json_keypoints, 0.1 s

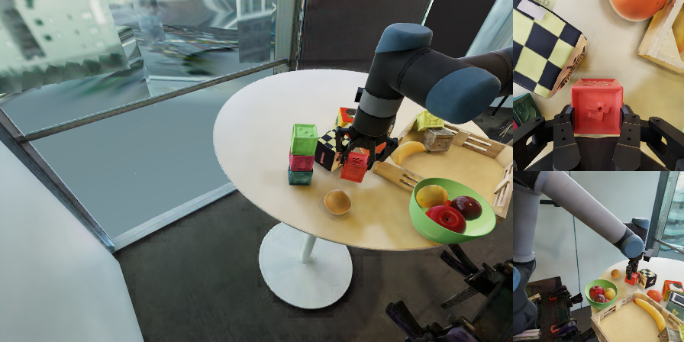R 563 9 77, 0 0 -100, -82 -57 0, 44. Camera 334 467 507, 57 -39 -72, -57 -82 0
{"arm": {"points": [563.3, 8.8, 197.2, 589.0, 27.5, 77.2, 536.4, -9.0, 77.3]}}

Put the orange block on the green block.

{"arm": {"points": [568.3, 13.2, 305.9, 577.2, 21.3, 185.9, 558.6, 5.9, 186.0]}}
